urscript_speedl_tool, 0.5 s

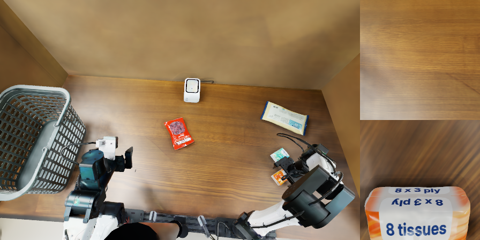R 479 875 174, -2 100 -2, 47 -1 -88, 92. L -242 680 236, 4 58 82, 100 1 -5, 106. Camera 900, 0 88 47, 100 0 0

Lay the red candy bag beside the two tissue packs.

speedl(in_tool([-0.046, -0.057, -0.151, 0.03, 0.04, -0.19]), a=5) # right
rq_move(34) # right
speedl(in_tool([0.000, 0.000, 0.000, 0.00, 0.00, 0.00]), a=5) # left
rq_move(0) # left
